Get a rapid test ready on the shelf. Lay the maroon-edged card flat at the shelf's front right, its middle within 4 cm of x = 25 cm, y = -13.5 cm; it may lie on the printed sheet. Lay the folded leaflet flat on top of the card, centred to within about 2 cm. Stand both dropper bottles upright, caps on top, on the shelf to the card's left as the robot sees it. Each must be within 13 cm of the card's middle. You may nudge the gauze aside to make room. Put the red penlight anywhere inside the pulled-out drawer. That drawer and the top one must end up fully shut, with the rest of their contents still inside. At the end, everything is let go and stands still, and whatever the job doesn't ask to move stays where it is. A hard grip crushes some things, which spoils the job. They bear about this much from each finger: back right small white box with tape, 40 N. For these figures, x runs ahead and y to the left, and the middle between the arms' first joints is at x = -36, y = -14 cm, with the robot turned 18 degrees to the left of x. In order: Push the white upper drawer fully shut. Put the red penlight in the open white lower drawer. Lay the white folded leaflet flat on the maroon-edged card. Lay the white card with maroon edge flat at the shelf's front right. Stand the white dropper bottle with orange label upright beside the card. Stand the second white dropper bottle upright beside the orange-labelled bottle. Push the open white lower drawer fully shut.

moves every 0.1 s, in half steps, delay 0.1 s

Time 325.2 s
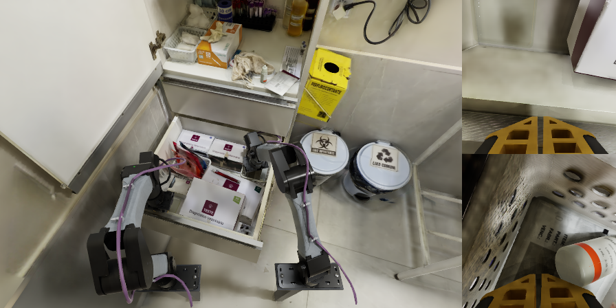C555 R522752401496595531598498518000 L438709333500600503599500484000

R506524479485510506500 L497500467484498501500
R507522481489510504500 L497500467484498501500
R507520483489510502500 L497500467484498501500
R509520483489508502500 L497500467484498501500
R509520483489508502500 L497500467484498501500
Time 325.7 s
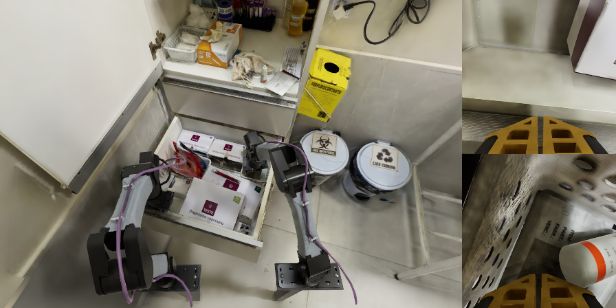C555 R522752400494596526599501517000 L438708333500600503599500484000

R509520483491508503500 L497500467484498501500
R509520485492508501500 L497500467486498502500
R509518483492508501500 L497500467484498501500
R511518482494510501500 L497500467484498501500
R512516480494510501500 L497500467484498501500
R514516478496510501500 L497500467484498501500
R514516478496510501500 L498500465484498501500
R516514476496510501500 L497500467484498501500
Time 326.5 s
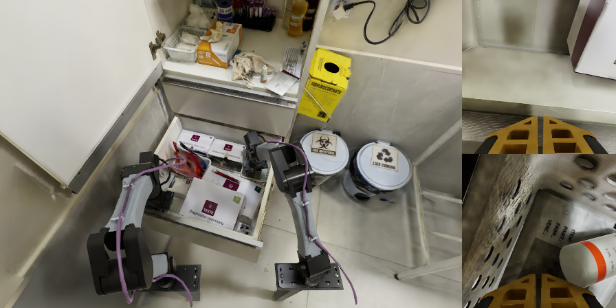C555 R522753400494596526599501517000 L438708333500600503599500484000

R518510475496510499500 L497500467484498501500
R521508473496510499500 L498500465484498501500
R520506475496510497500 L498500465484498501500
R522502479496510497500 L497500467484498501500
R521500481497510495500 L497500467484498501500
